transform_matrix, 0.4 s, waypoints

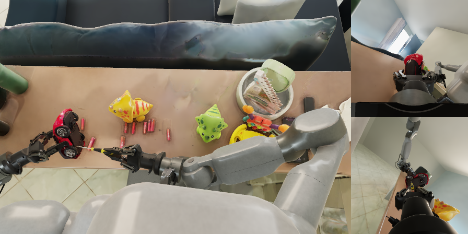R 205 220 77, 11 98 -14, 76 1 65, 15. L 239 370 81, 61 -79 1, -62 -47 62, 88. Camera 115 -18 892, 28 3 -96, 13 -99 0
right matrix: -0.640 0.760 0.109 0.205 0.181 0.011 0.983 0.220 0.746 0.650 -0.144 0.077; gripper: 0.015
left matrix: 0.490 -0.620 0.613 0.239 0.388 -0.475 -0.790 0.370 0.781 0.624 0.008 0.081; gripper: 0.088

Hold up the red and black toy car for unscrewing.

right matrix: -0.834 0.537 0.123 0.204 0.173 0.044 0.984 0.220 0.523 0.842 -0.129 0.077; gripper: 0.000
left matrix: 0.502 -0.609 0.614 0.238 0.380 -0.483 -0.789 0.369 0.777 0.629 -0.011 0.078; gripper: 0.047
